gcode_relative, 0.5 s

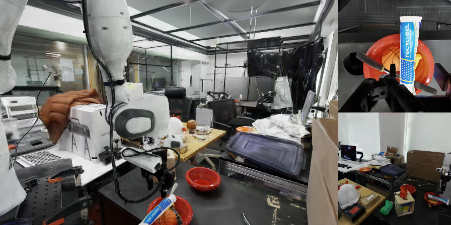R 426 -119 162, -1 0 -100, -32 95 1, 58. Camera 173 -567 551, 56 81 -20, 82 -57 -1

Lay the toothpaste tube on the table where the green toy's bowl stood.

G91 G1 X-2.2 Y1.2 Z-65.3
